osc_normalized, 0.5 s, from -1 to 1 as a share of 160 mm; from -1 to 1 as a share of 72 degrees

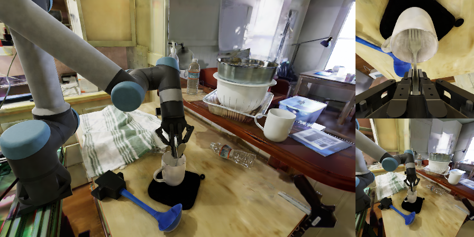R 368 -251 153, -20 -55 -81, 94 -35 0, 8. Camera 103 -602 495, 53 71 -46, 82 -58 5

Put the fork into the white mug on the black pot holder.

[0.001, 0.004, -0.018, -0.001, -0.001, 0.001, 0.36]
